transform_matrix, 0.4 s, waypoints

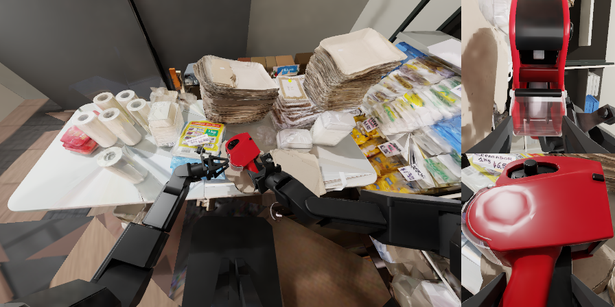R 423 -70 187, 68 48 -55, 58 -82 0, 52. L 446 41 182, 30 -95 0, 0 0 100, 42. Base. Camera 218 24 652, 51 0 -86, 1 -100 1
right matrix: 0.446 0.579 0.683 0.423 0.320 -0.815 0.483 -0.070 0.836 0.003 -0.549 0.187; gripper: 0.052
left matrix: 0.953 -0.003 0.303 0.446 0.303 -0.001 -0.953 0.041 0.003 1.000 0.000 0.182; gripper: 0.042
base: 0.000 0.000 0.000

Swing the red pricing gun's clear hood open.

right matrix: 0.446 0.575 0.686 0.425 0.319 -0.818 0.478 -0.071 0.836 0.005 -0.548 0.186; gripper: 0.012
left matrix: 0.905 -0.003 0.426 0.442 0.426 -0.008 -0.905 0.041 0.006 1.000 -0.006 0.181; gripper: 0.037
